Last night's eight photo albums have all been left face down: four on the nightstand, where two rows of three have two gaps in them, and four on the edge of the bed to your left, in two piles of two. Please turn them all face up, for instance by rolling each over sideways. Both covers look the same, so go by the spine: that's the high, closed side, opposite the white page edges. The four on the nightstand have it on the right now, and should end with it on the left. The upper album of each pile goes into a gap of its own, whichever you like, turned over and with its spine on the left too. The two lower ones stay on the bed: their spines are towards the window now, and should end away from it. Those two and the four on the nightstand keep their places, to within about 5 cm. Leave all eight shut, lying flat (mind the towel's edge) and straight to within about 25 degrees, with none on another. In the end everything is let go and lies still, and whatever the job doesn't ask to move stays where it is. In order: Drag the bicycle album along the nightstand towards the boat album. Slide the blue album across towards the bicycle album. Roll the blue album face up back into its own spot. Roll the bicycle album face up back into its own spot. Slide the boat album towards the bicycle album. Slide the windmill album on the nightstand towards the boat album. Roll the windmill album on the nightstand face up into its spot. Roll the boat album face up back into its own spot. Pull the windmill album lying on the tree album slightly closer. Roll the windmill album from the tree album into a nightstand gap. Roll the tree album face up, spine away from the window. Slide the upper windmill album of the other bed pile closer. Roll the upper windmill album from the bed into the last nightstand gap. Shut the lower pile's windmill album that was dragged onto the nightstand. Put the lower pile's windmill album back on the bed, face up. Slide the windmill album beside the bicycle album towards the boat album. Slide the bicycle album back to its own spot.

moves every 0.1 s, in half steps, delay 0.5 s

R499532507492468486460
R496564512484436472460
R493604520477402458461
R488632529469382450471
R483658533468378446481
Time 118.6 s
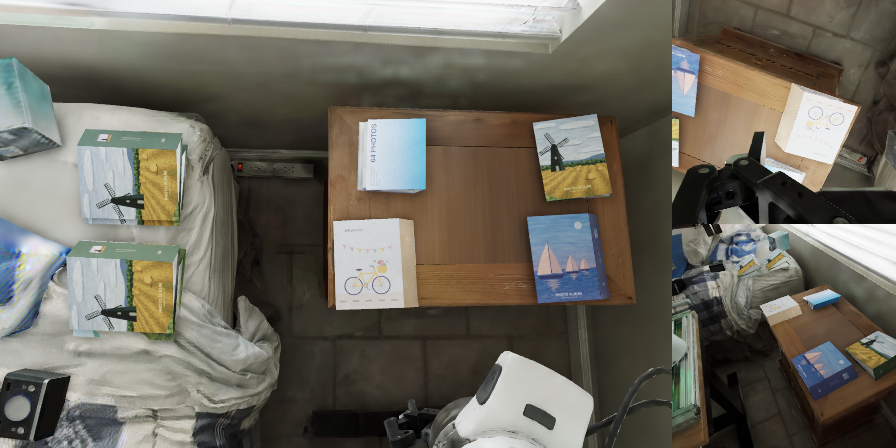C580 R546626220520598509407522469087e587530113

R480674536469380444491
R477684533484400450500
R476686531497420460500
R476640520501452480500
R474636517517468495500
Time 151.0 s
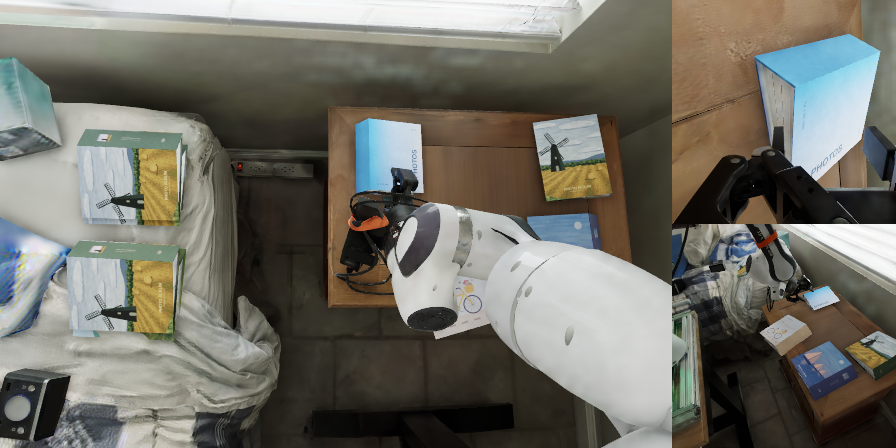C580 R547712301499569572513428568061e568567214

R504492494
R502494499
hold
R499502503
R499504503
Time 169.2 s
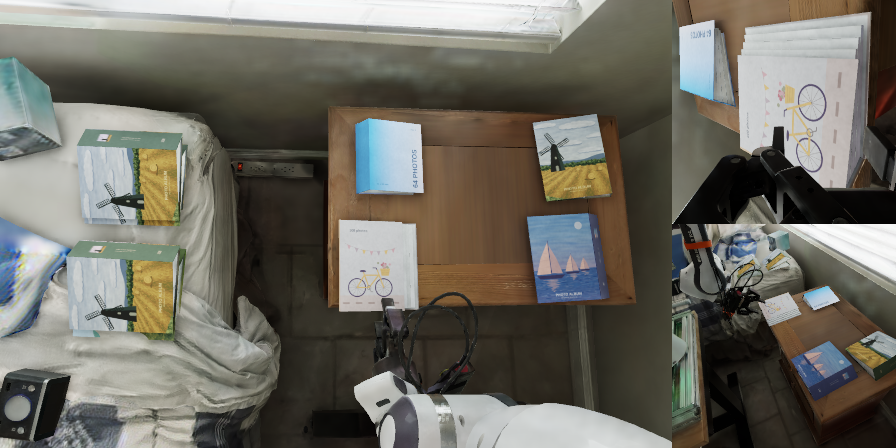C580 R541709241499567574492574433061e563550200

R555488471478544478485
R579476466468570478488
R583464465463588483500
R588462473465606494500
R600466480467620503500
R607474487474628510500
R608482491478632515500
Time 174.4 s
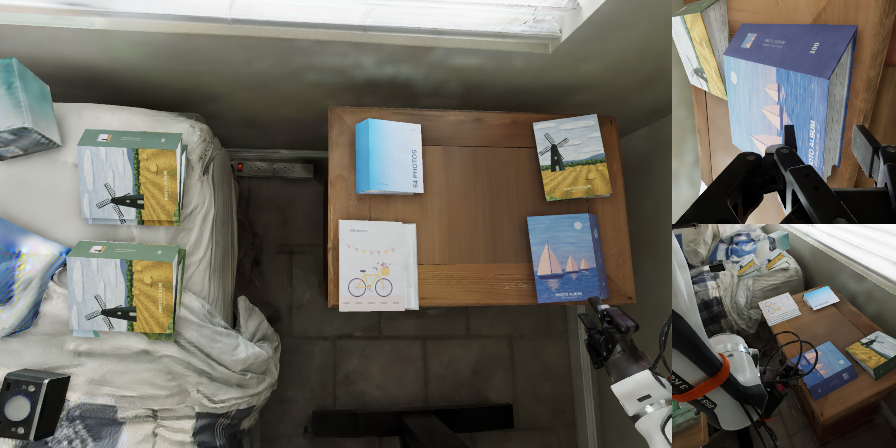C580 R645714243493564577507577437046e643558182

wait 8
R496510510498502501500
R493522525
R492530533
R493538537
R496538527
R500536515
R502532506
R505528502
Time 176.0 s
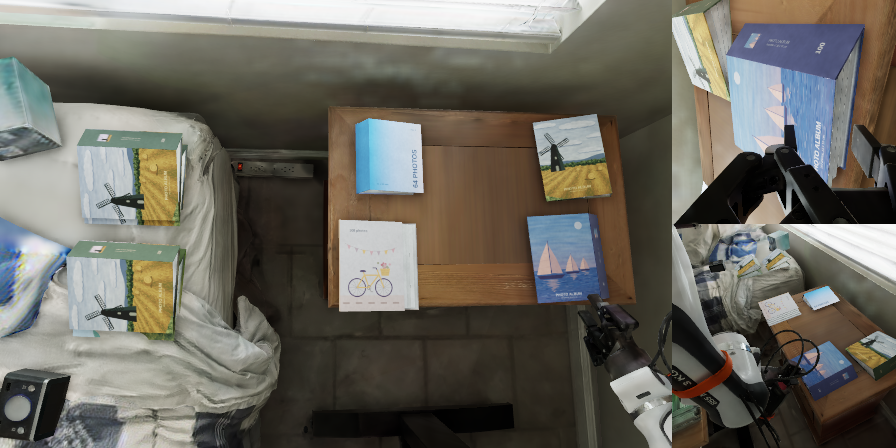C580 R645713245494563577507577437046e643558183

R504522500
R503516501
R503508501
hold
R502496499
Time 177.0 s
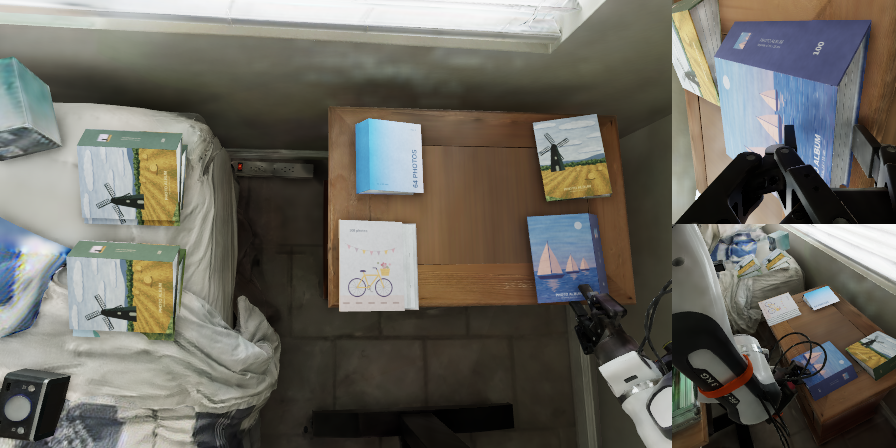C580 R644719249494564576507577436046e644563187

R497496499
R499496498
R499496498
R499496498
R499496498
R499496498
R499496498
R499496498
R499496498
R500496500
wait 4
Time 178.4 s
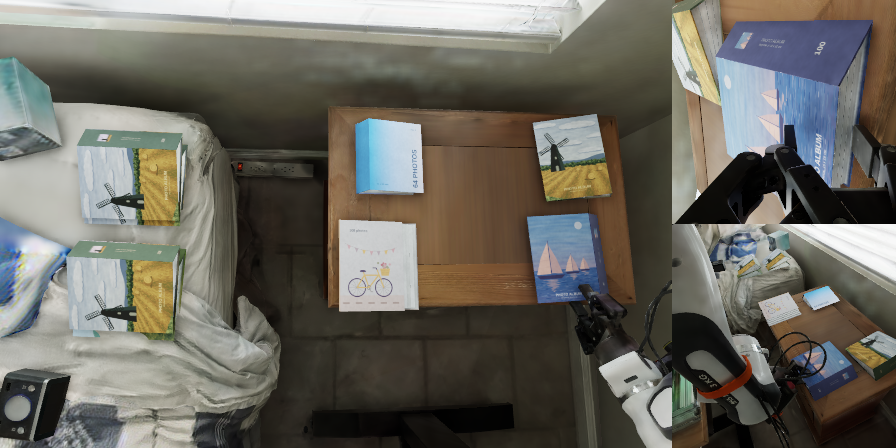C580 R644718249494564576507577436046e644563187

hold
R500500500500502500460
R500500500500502500460
R500500500500500500460
R498500501500500500466
R499500503500500500476
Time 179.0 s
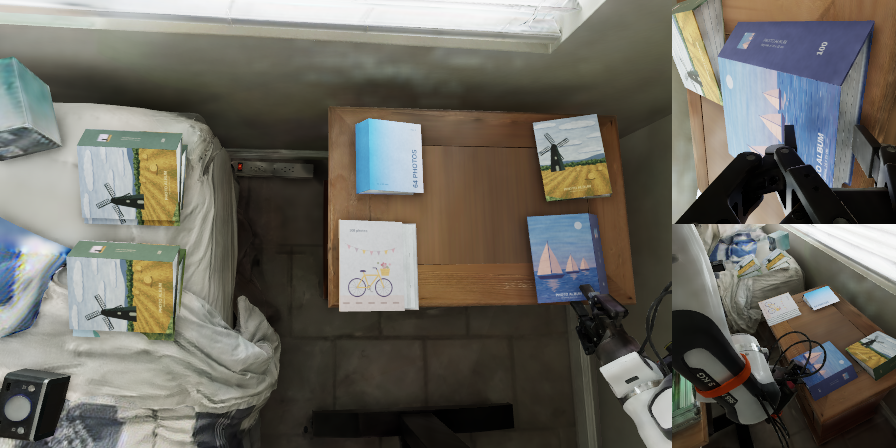C580 R644718249494564577507577436046e644562186

R501500502500500500486
R501502502500500500490
R501504502500500500490
R501504502500500500490
hold
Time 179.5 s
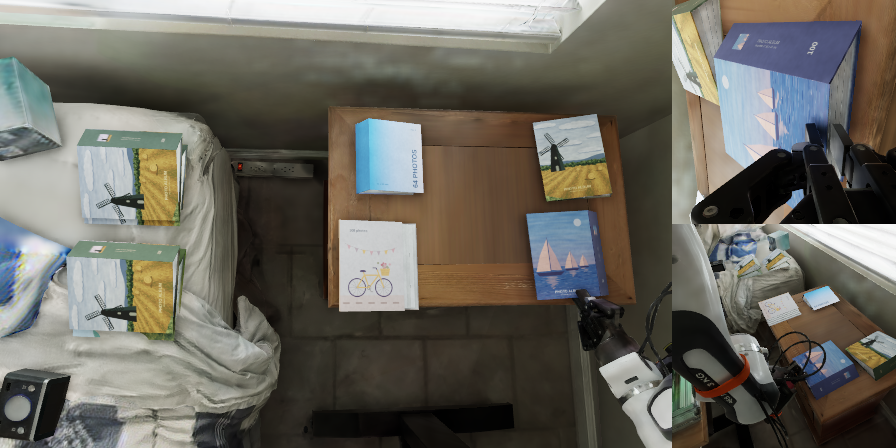C580 R644718248495564576506577436010e644562186

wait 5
R486492486500498500490
R473482470
R441482450500494500490
R415480433500492500490
R382480426502490499491
R360480424502490499491
R339480437503490501492
R323482446501488502493
R330490462502488499494
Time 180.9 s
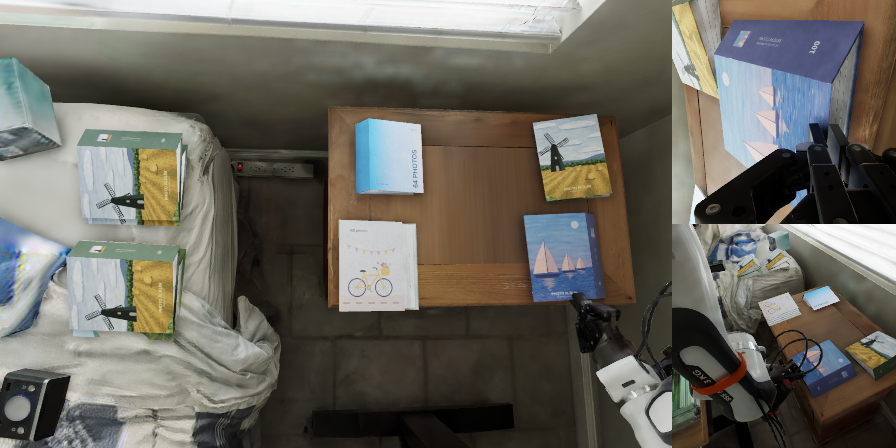C580 R639718245493565576508576435010e643561186

R343500474502488499494
R393502485502490499494
R436504491503494501495
R470504495
R483502496
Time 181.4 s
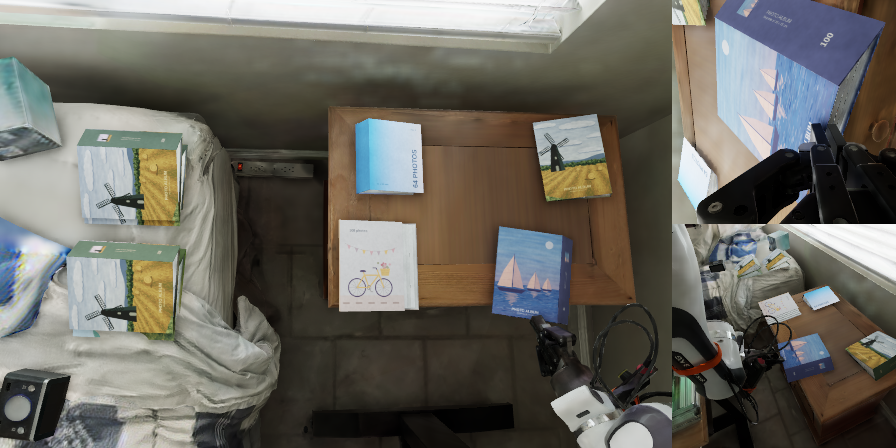C580 R614717235490565575510576436006e641560188

R485502495
R485502495
R487502494
R488502496
R491502495
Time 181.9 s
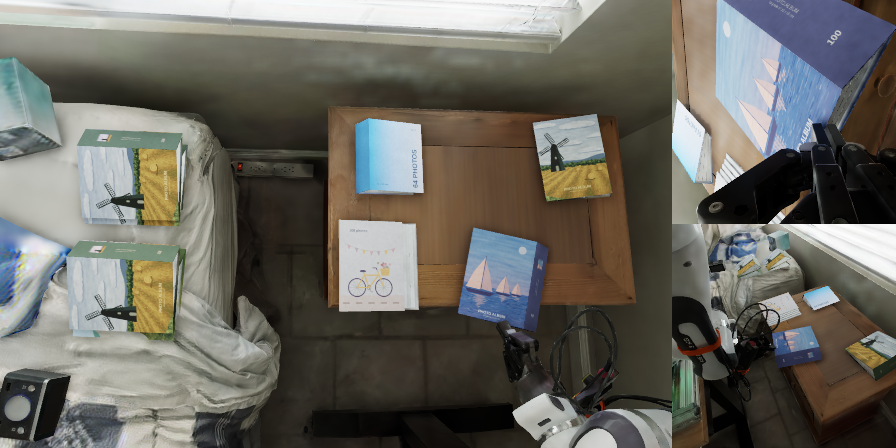C580 R602717233487565575513576436005e638561192

R492502497
R495500498
R497500497
hold
hold
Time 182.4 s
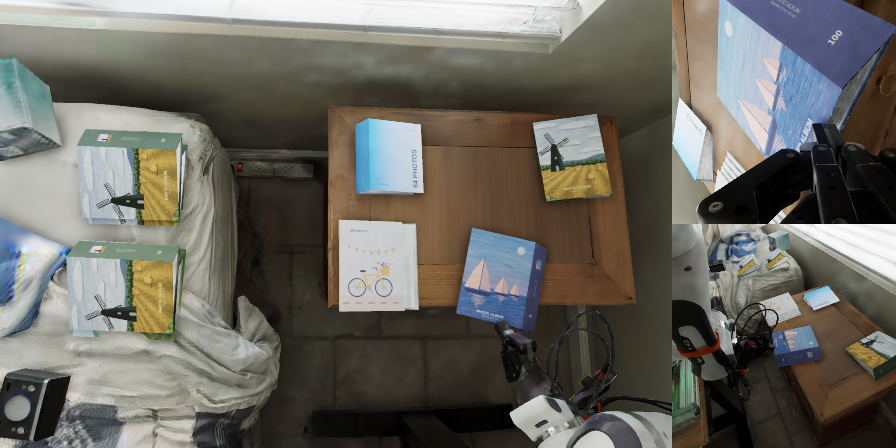C580 R601717233487564576512577437005e639562192

hold
R501498493499498498540
R503496486499498498540
R503490481500498500540
R511482485500500500530
R519456494502502499521
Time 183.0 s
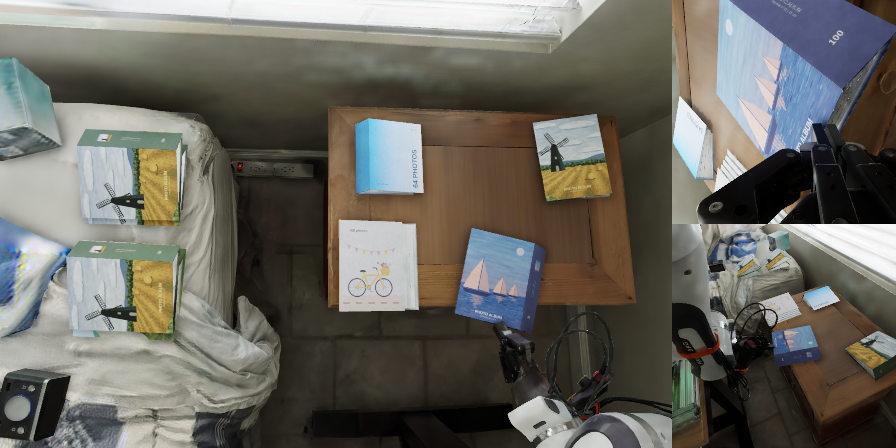C580 R600717233487564576512577437005e640563192

R523432499502502499512
R547410542510508503500
R569394582516516509500
R603404625521526509500
R624418649520532507500
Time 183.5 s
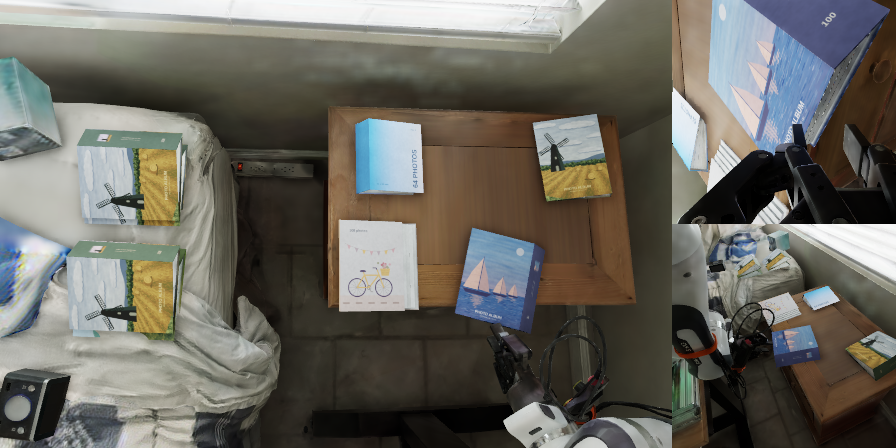C580 R598717230486565574513576436043e639561191

R642444661517532506500
R646464666515530505500
R650486664511526511500
R651506664506526515500e526546522
R645526664498514516500
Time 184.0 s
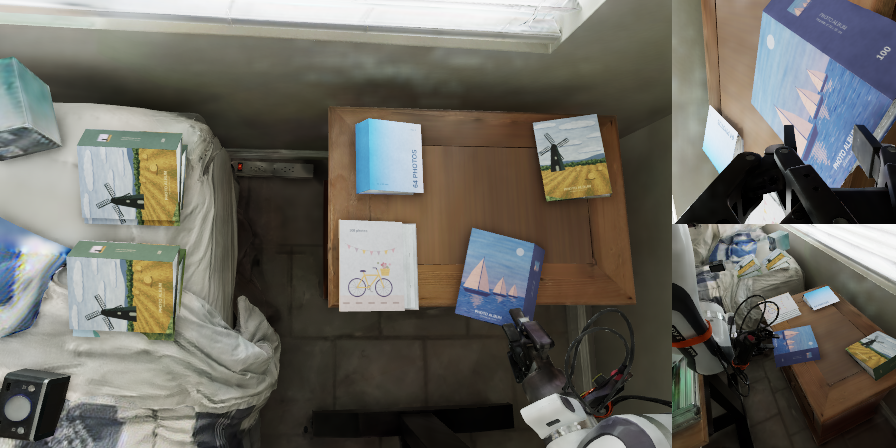C580 R607706243492557582506582443047e637555187

R636542668493502514500
R621548656484480498500
R611552643480462482500
R595550619476460477500
R585548600476468477500
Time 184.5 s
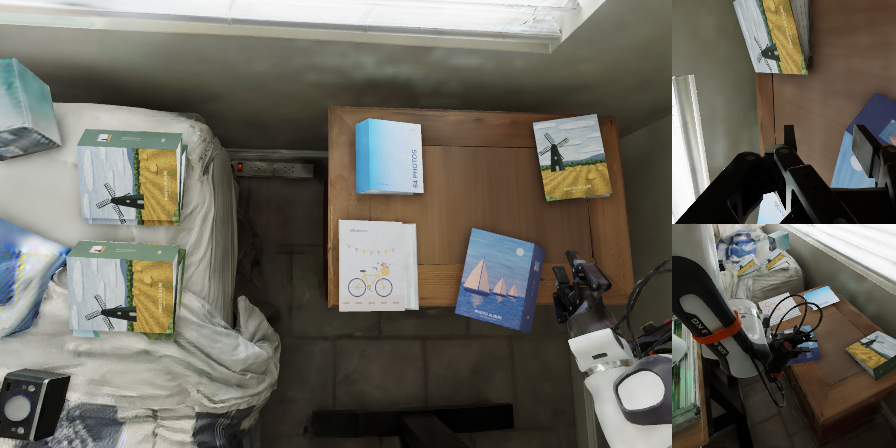C580 R632702270503551586497586449047e637557189

R562532570481482486500
R545518547488494492500
R533506528495500498500
R528498517
R529492512
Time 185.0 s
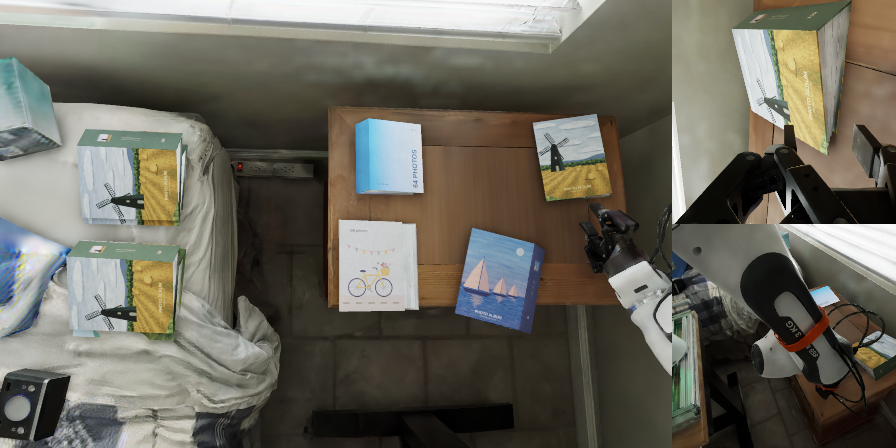C580 R649710291491560579515580441047e641569195

R527488513
R523486515
R511488511
R502492506
R496494500
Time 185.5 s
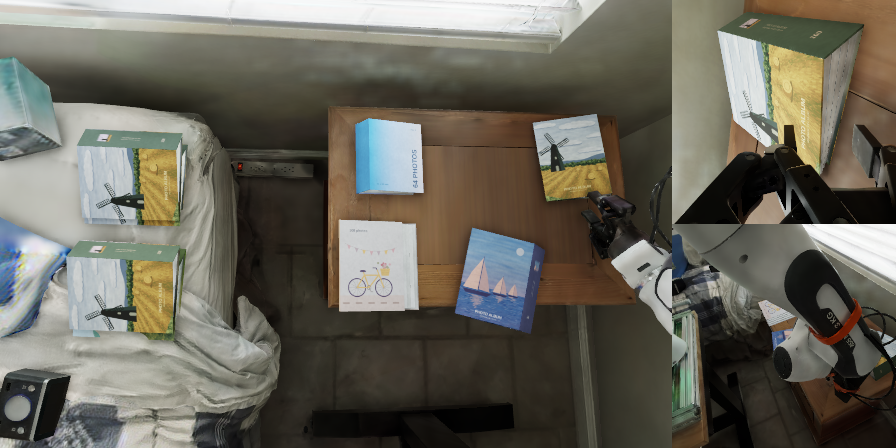C580 R651715295489563577521577439047e641575200

R497496497
R500496494
R502494495
R502494495
R499494496
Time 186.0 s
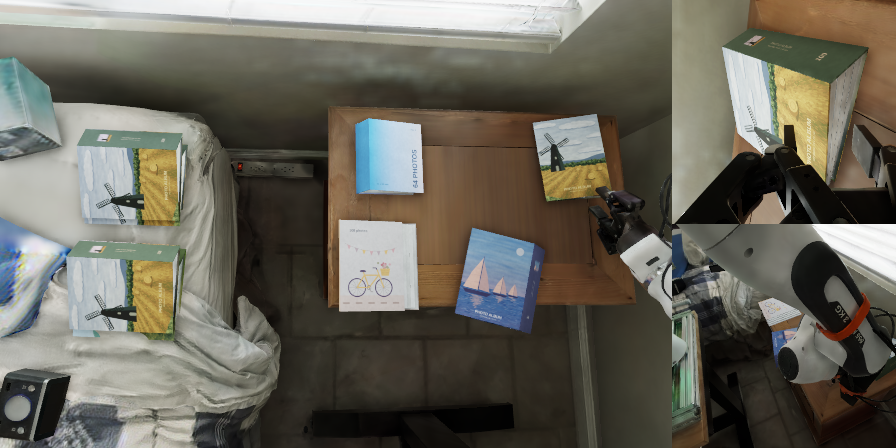C580 R654713298490564576519576438047e640575200

R497494497
R496496495
R496498495
R497498497
hold
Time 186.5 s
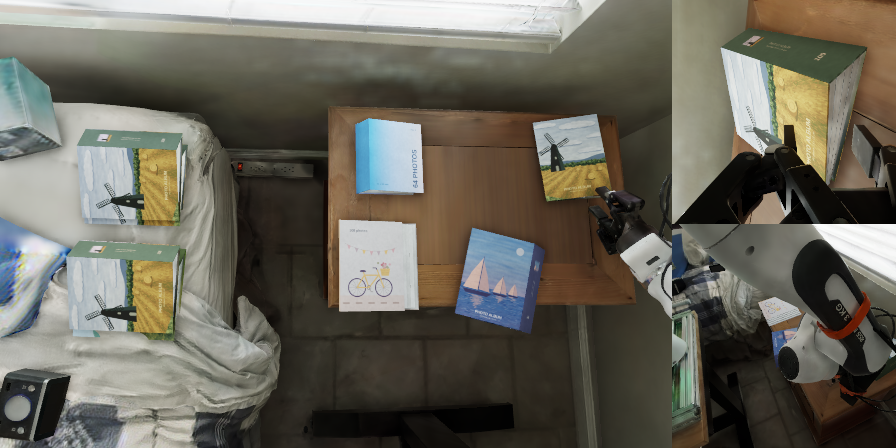C580 R655713298491564576519576438047e640575201

hold
hold
hold
R499510513500502500500
R498520527
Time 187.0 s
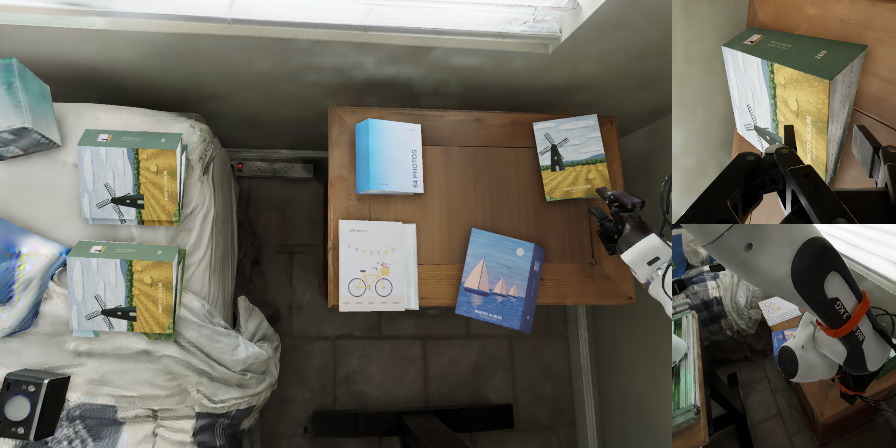C580 R654713297490564576519576438047e639574201

R496528534
R495536543
R498536538
R501536530
R506532519
R509528516
R510524513
R510524513
R507522512
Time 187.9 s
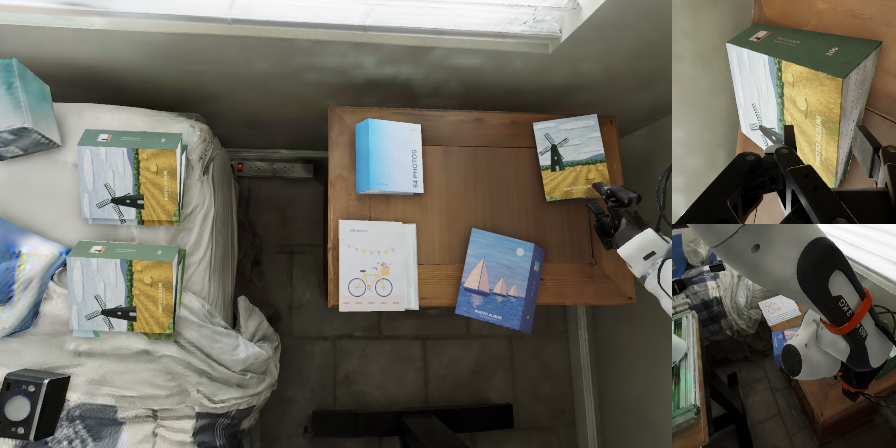C580 R652714300490564576519577439047e639576202

R504516509
R503510507
R503502503
R504498500
R504494499
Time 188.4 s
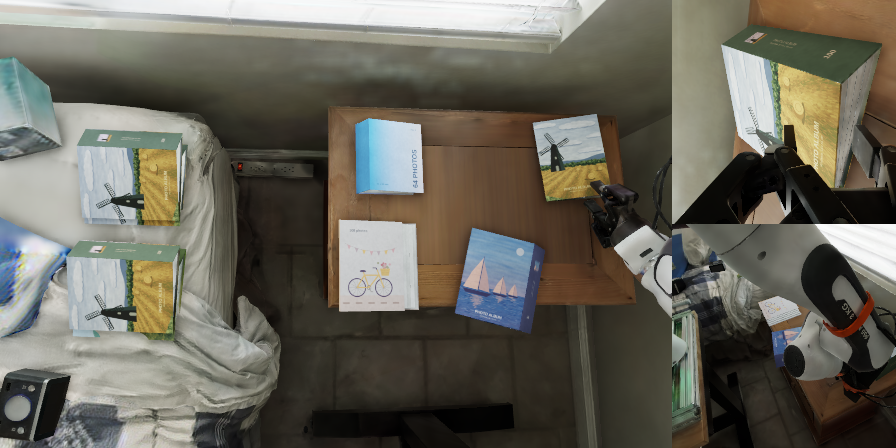C580 R653716301490564576519576438047e639578203

R501494497
R499496496
R499496496
R497496497
R497496497
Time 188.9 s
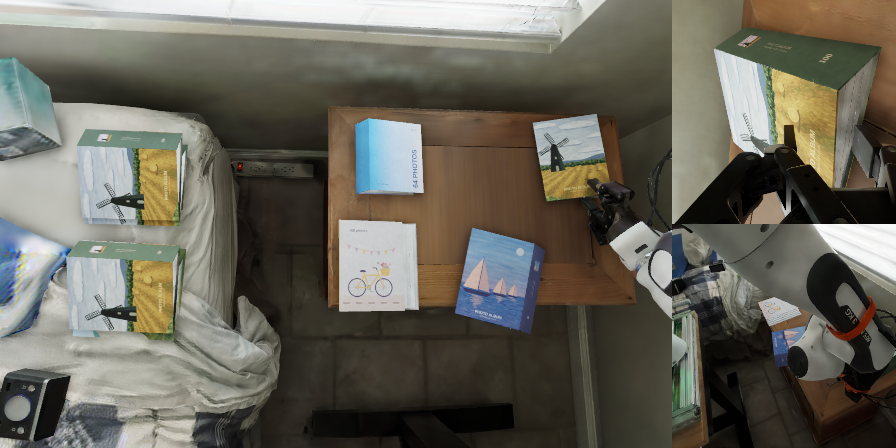C580 R654718303491564576519576438047e639580204

R497496497
R497496497
R499496496
R499496496
R499496496
R499496496
R499496496
R499496496
R499496498
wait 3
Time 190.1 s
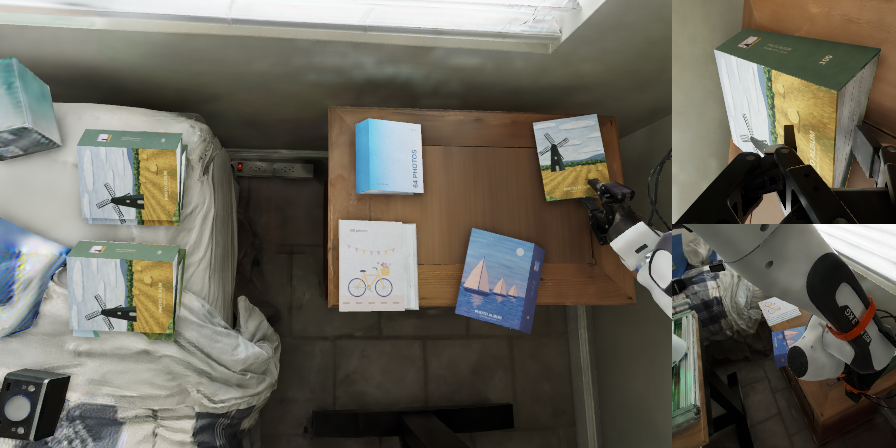C580 R654718303491564576519576438047e639580204

R500500500501502502460
R500500500501502502460
R501500502500502500460
R501500502500500500466
R501500502502500499476
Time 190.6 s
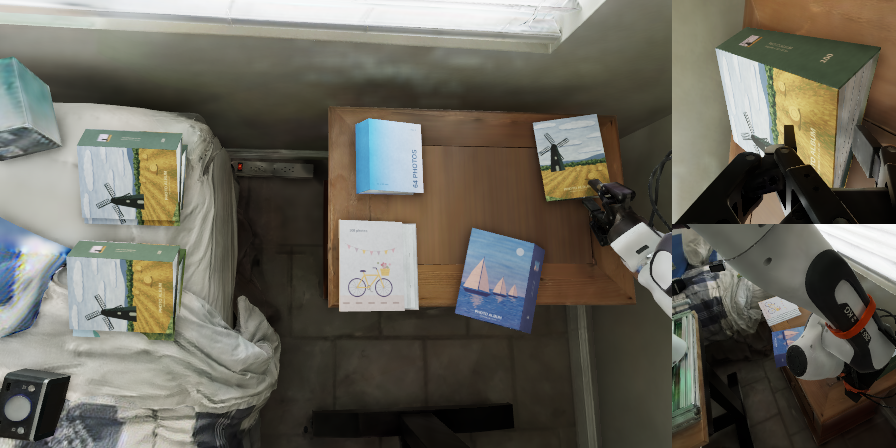C580 R653717302491565576519576438047e639579204

R500500504502500499486
R499504503500500500492
R498506501501500502493
R498506501501500502493
R500506500
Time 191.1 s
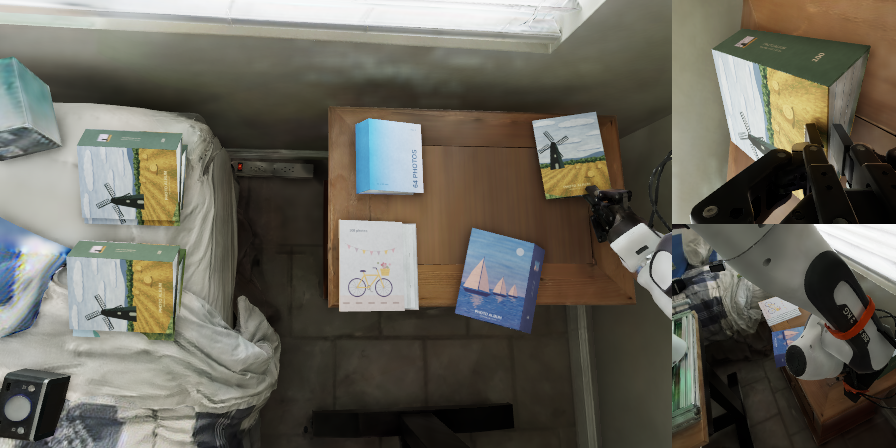C580 R654717302492565576519576438008e639579204

R500506500
R500506500
R500506500
R500506500
R500506500
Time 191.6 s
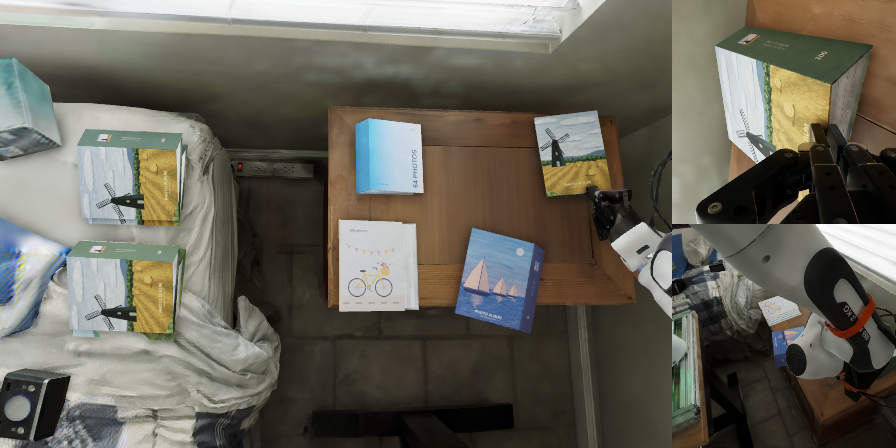C580 R654716302492564576519576438007e639578203

R500486500
R500468500
R504464490
R508458477
R515460455
R517462435500502500493
R518464409
R517468386
R516468358
R517468336501498497494
R512468314
R507466301501498497494
R502464299
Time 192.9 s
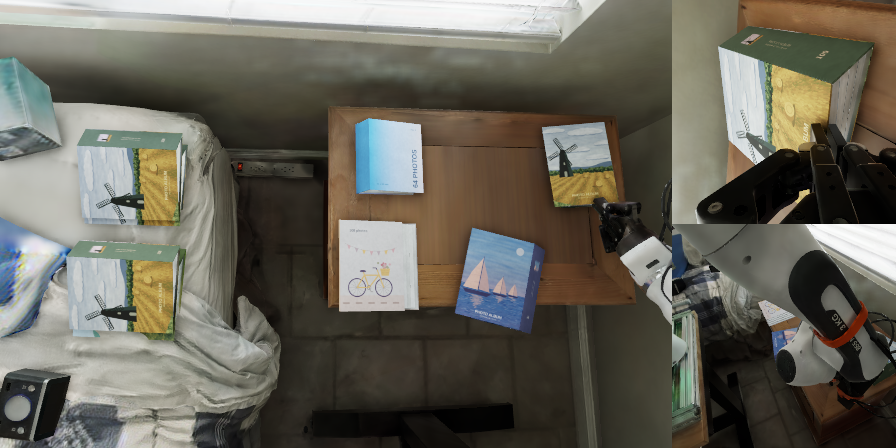C580 R657715292492564576516576437006e642574198

R495464299e493420419
R492462322e489428429
R489462343
R489484401500496496495
R489506451500496496495
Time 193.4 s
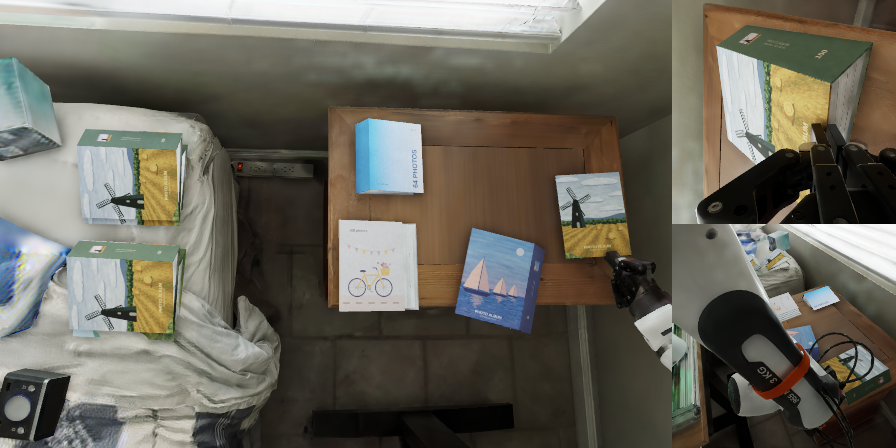C580 R661716261494564577514576437006e647566186

R490506487500494496495
R492504501500494496495
R493504503499494496495
R493504503499494496495
R493504503499494498495
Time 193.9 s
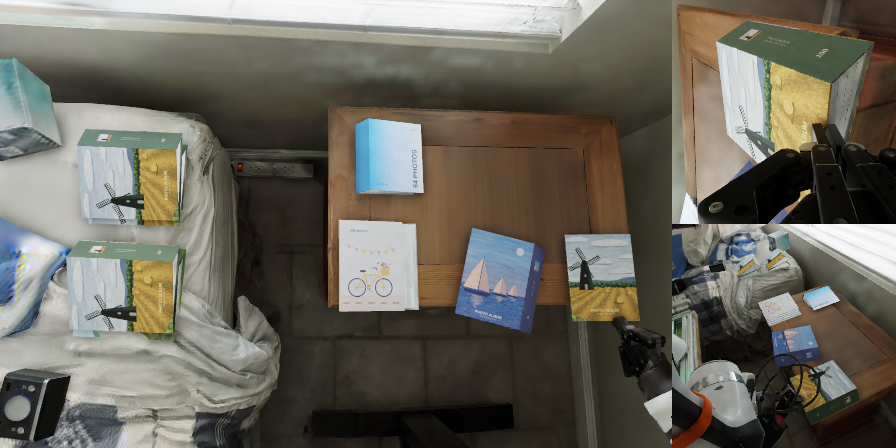C580 R661716234495564576513576437005e649560176

R493504503499494498495
R493502503499494498495
R494502502
R496502501
hold
hold
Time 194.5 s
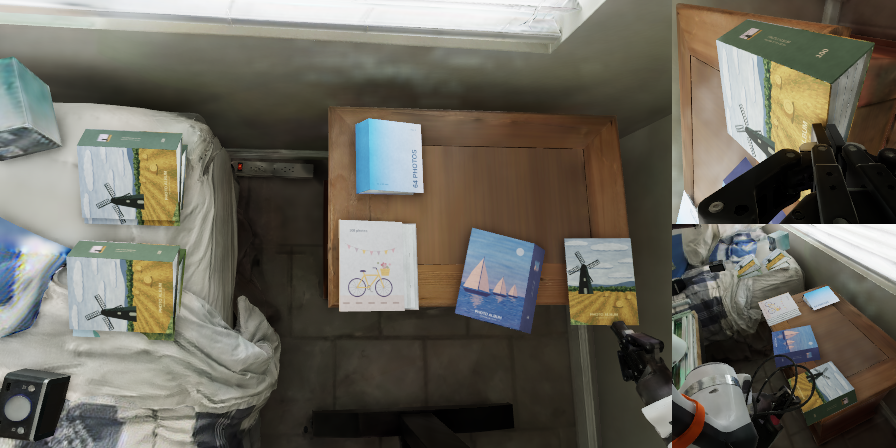C580 R661716233495564577515576437005e649560175

hold
R504500499
R504500499
R504500499
R504500499
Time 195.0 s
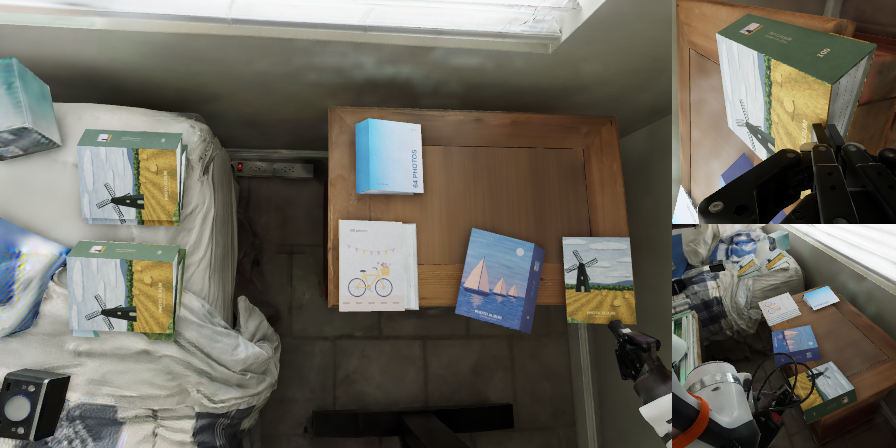C580 R660716234494564576517576437005e649560176

R504500499
R504500499
R504500499
R504500499
R504500499
R504500499
R504500499
R504500499
R504500500
R504498494500502500540
R506494487500502500540
R504498483500506500540
R500500485500508500540
R494510496503510501540
R492520507503512501540
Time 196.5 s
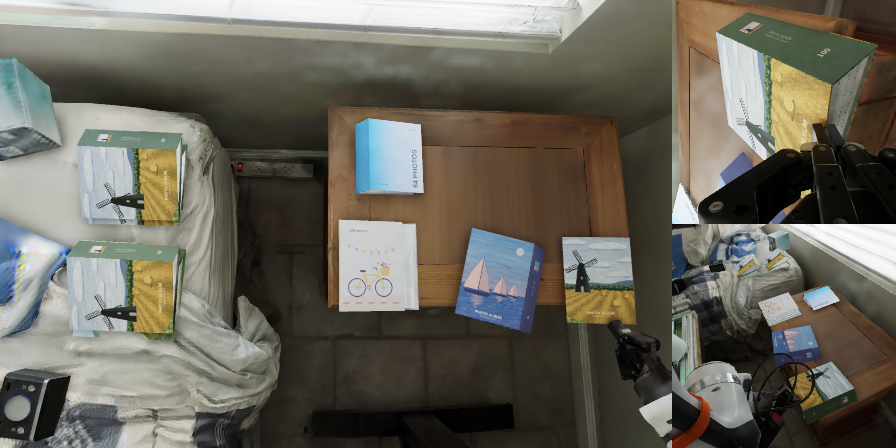C580 R660716234493564576517576437006e649560176

R492524533502514499540
R495526558503514497535
R495520579505508496526
R494518588502502495516
R496518581502500495507
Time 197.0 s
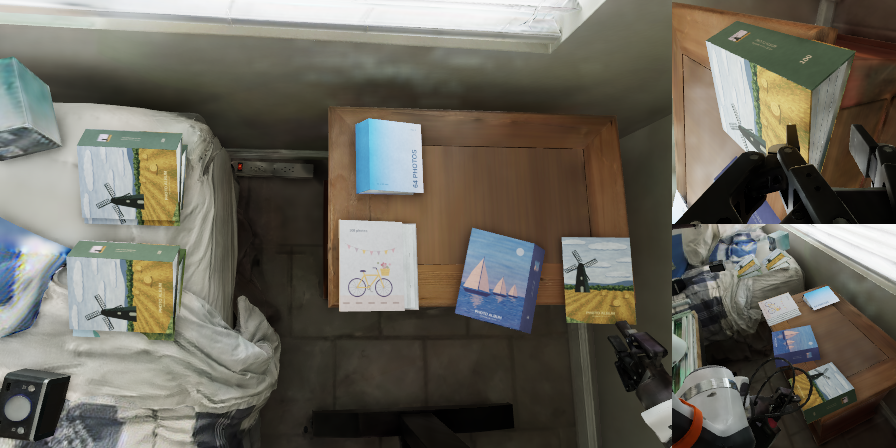C580 R662718231496565576514575436052e650562176

R500520569
R498518544
R497514525
R497508514
R497504508
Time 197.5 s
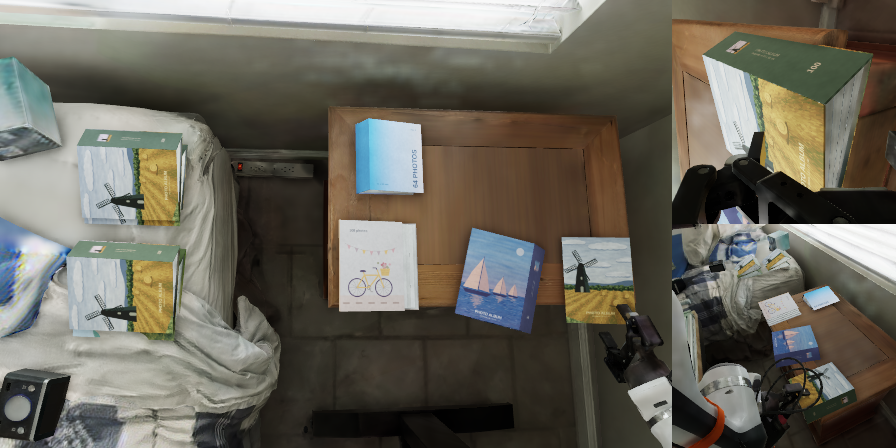C580 R662722241500564577509577437087e651566180

R497500508
R495498509
R496498506
R497498503
hold
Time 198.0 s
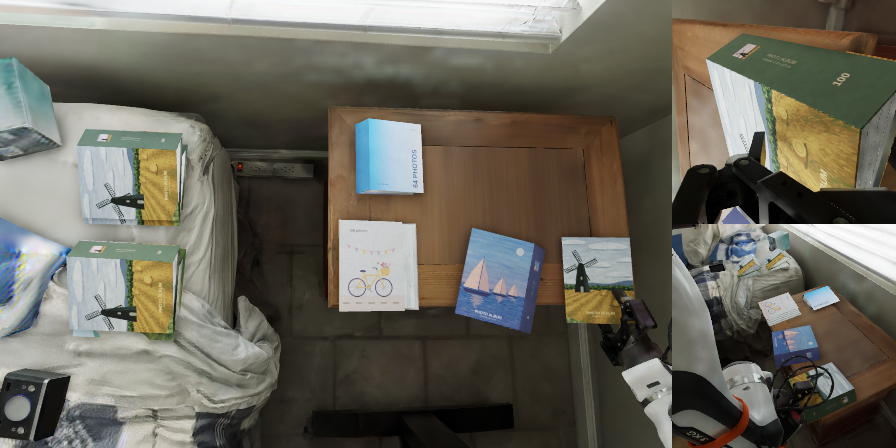C580 R662724246500563577509577437087e651569183

hold
hold
hold
hold
hold
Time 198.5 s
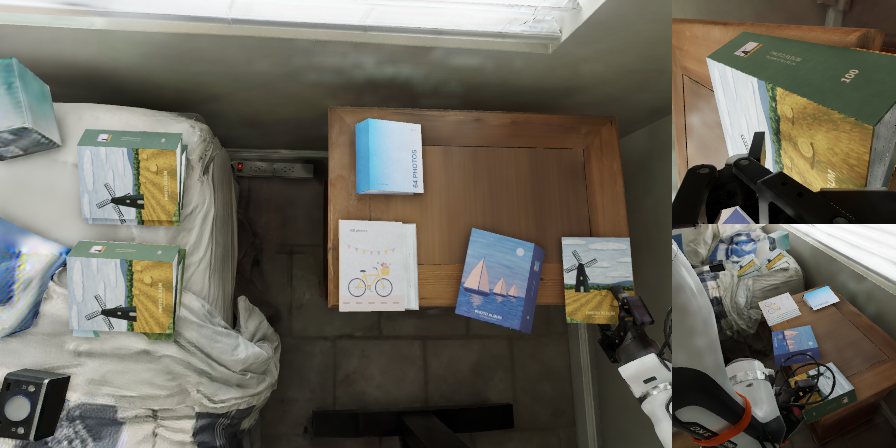C580 R661724247501564577511576436087e651569183

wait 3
R501492491500500500460
R501484487500500500460
R502464482500500500460
R501446480500498500460
R501414491500498500460
R502392499499498503460
R500368526499498503460
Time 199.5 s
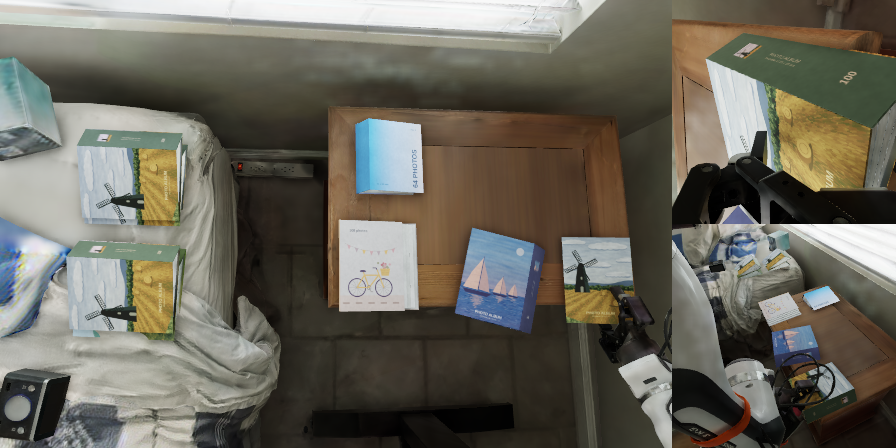C580 R662724246501564577510576436075e650568182

R496352549498498505460
R491360579508484493460
R486374600520470479460
R479398610525446454463
R477414615526428429467
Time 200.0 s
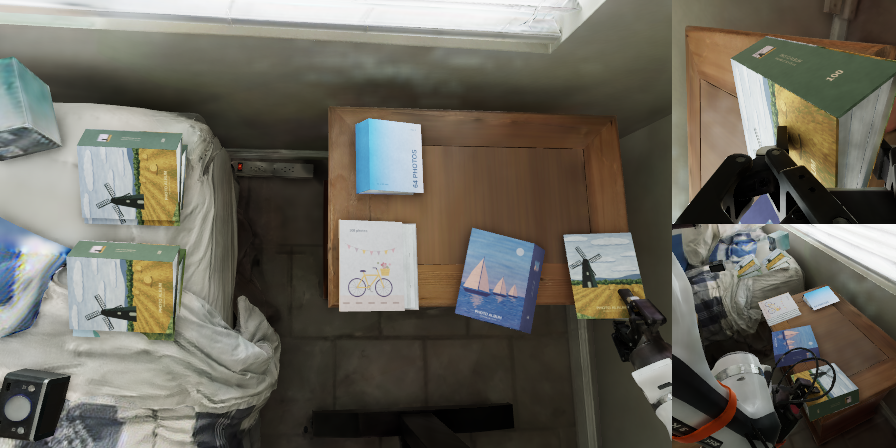C580 R664713247503563577512577437050e647560180

R478426617529418411467
R479432616529416400467
R480440607527416395490
R480448601525416391490
R478458595525418389490
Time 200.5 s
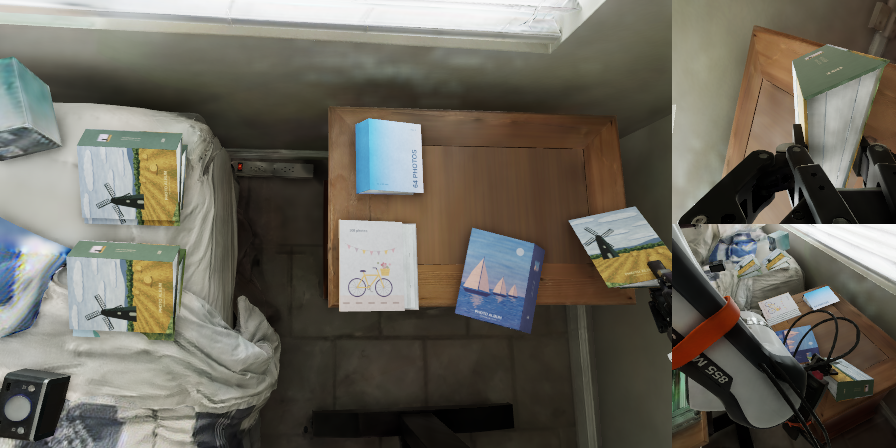C580 R664692264499557582540576448033e637549179

R476466591524418387490
R474480586520420389490
R473494584518420387490
R472512582512420385490e465528563
R474524579508422385490e461534569
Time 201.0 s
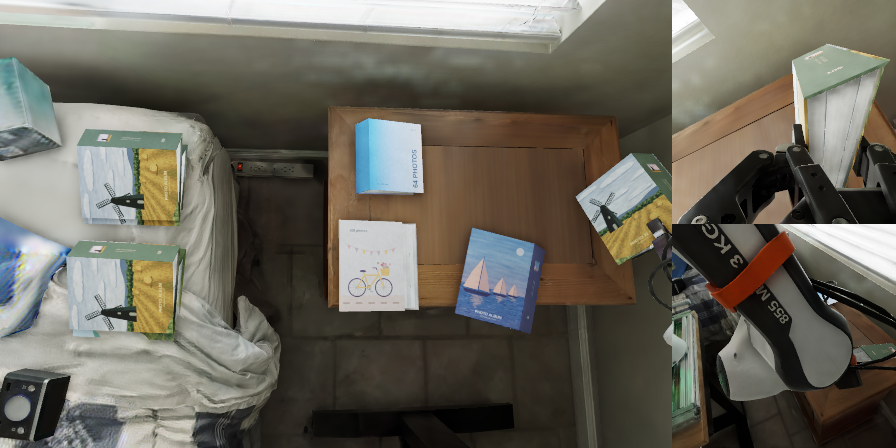C580 R661683282491550586595531492033e633549185

R472540582503422383490
R470546587500424382490
R469560594495430390490
R466572599491440396490
R469580594486464426490
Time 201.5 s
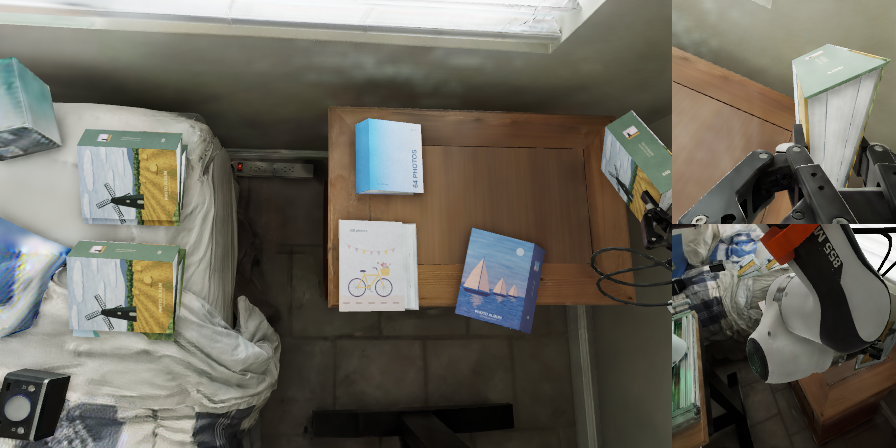C580 R657681295486550585583459538033e627552193

R469582585483484453490
R482560563488494475490
R500536543495498487490
R516516528501500491490
R526504516502502495490
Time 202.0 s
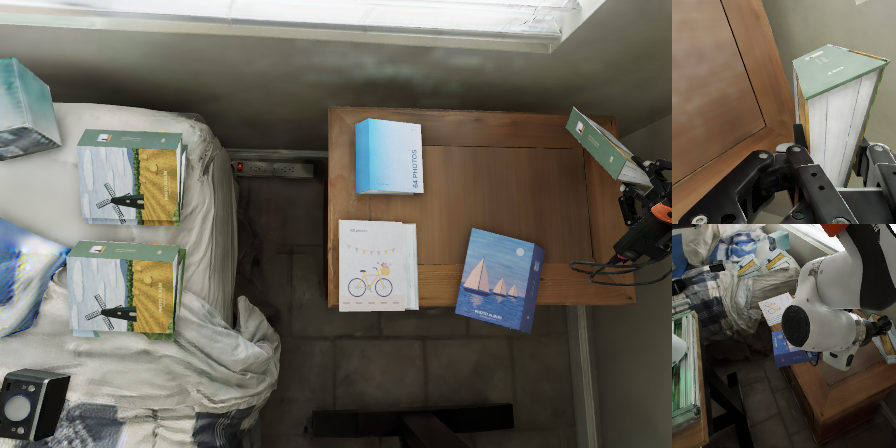C580 R651691309491563577520425563033e619559204

R522502511
R512502513
R504500511
R498500512
R495500509
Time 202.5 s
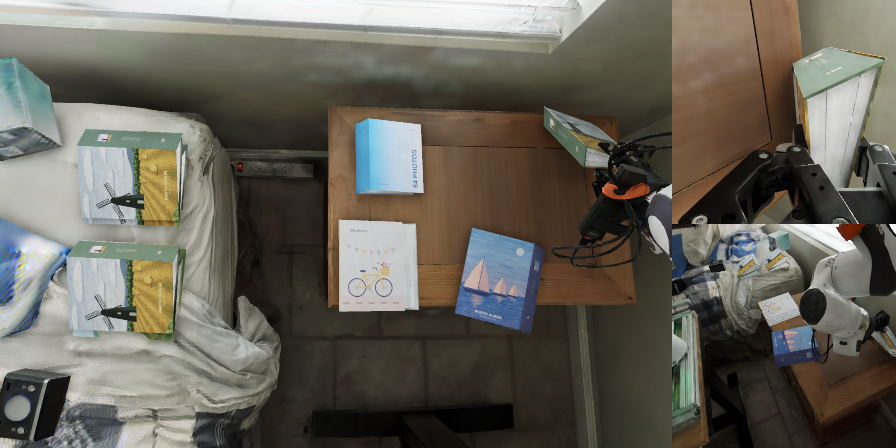C580 R647698315495568573511427568033e614567212

R495498504
hold
hold
hold
hold
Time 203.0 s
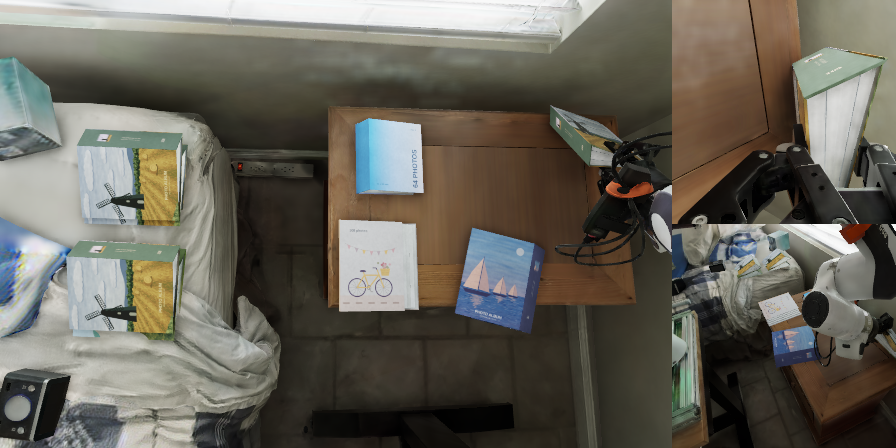C580 R649698317496567574510427567033e615568213

hold
hold
hold
hold
R499490509500500500532
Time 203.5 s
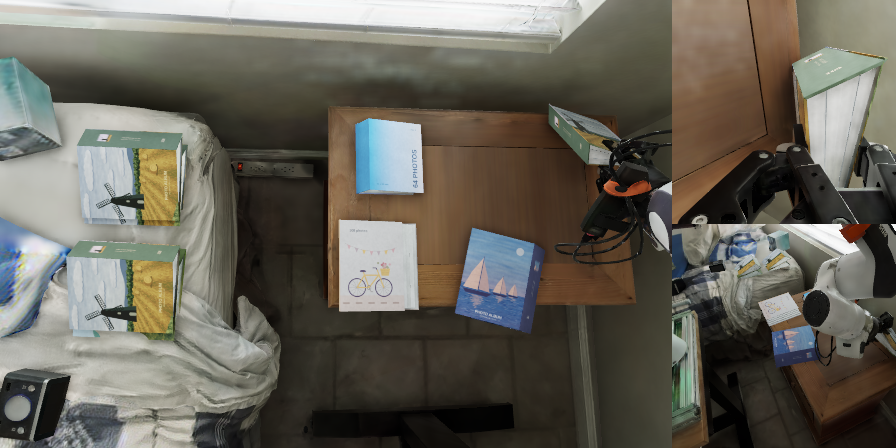C580 R649699317496567574510427567033e614568213

R500484517500500500532
R502496506500500500532
R501510491498500501524
R499540466496500501515
R499564449496500501506
R500586442
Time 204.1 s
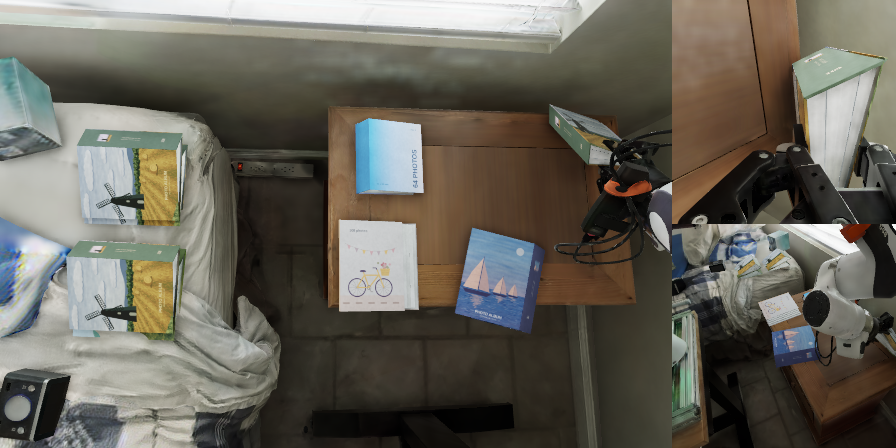C580 R649698318496567574510426567040e614568213

R499596442
R497590456
R497578467
R497554471
R497532471
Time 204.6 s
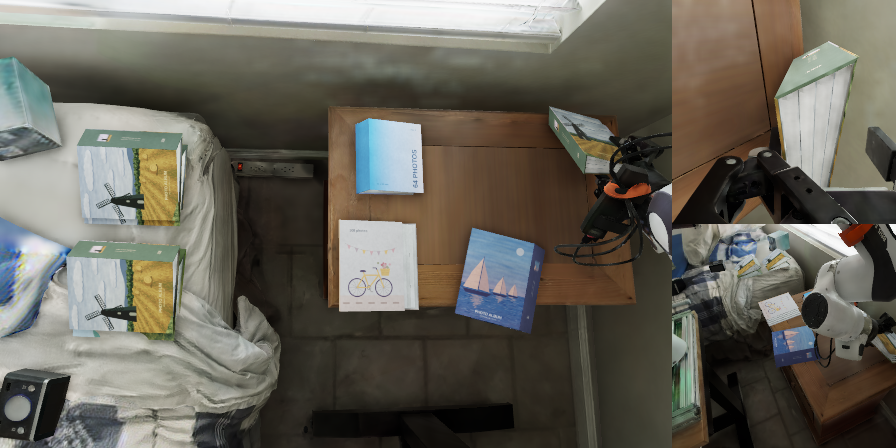C580 R650702314497568573511427568065e615570214

R499512466
R499500460
R498476451
R497452445
R495448455
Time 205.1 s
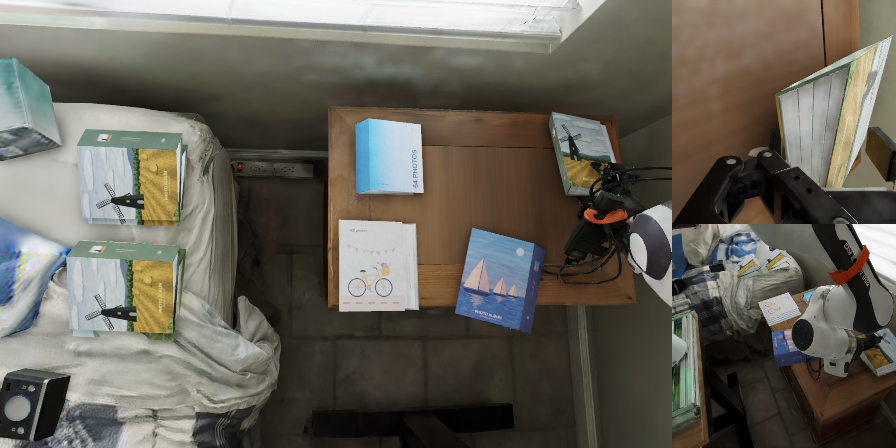C580 R650716307497569573511428568065e616575215

R491454467
R486470475
R483486479
R484494481
R484498483
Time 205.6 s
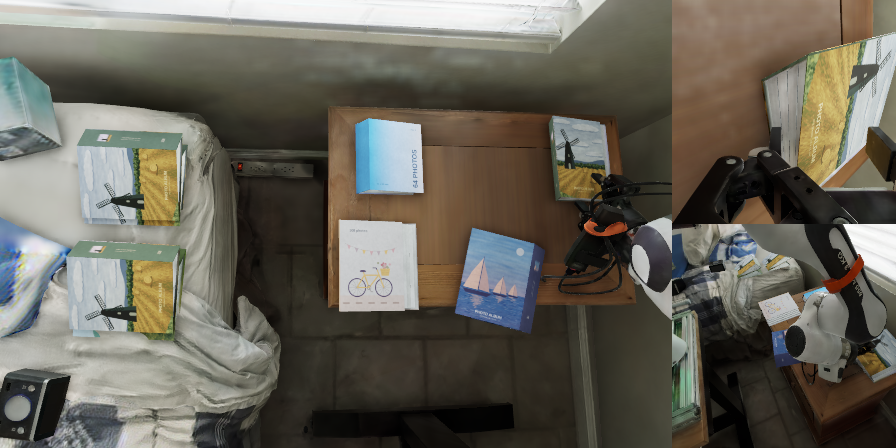C580 R652714301498569573511428568065e617573214

R490496487
R494494491
R499492496
R500494500
hold
